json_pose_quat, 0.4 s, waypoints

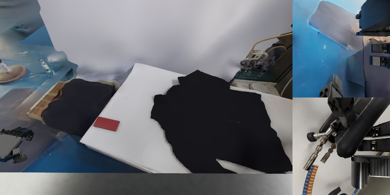R 360 -958 78, 0 1 -100, 18 98 1, 21, tips -60 -77 127, -66 -108 131, -37 -113 120, -6 -90 63. L 310 624 70, -8 12 -99, 91 41 -2, 86, tips -59 65 140, -76 159 130, -55 188 129, -11 105 32. Base. Camera 58 -1 775, 64 0 -76, 0 -100 0
{"right": {"position": [0.360, -0.958, 0.078], "rotation": [0.000, -0.089, -0.996, -0.006], "gripper": 0.021, "thumb": [-0.060, -0.077, 0.127], "index": [-0.066, -0.108, 0.131], "middle": [-0.037, -0.113, 0.120], "ring": [-0.006, -0.090, 0.063]}, "left": {"position": [0.310, 0.624, 0.070], "rotation": [0.065, -0.542, -0.838, -0.031], "gripper": 0.086, "thumb": [-0.059, 0.065, 0.140], "index": [-0.076, 0.159, 0.130], "middle": [-0.055, 0.188, 0.129], "ring": [-0.011, 0.105, 0.032]}, "base": [0.000, 0.000, 0.000]}

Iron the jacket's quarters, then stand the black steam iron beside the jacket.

{"right": {"position": [0.361, -0.962, 0.074], "rotation": [-0.001, -0.091, -0.996, -0.001], "gripper": 0.053, "index": [-0.066, -0.109, 0.132]}, "left": {"rotation": [0.065, -0.541, -0.838, -0.030], "gripper": 0.087, "thumb": [-0.058, 0.066, 0.140], "index": [-0.075, 0.159, 0.130]}}
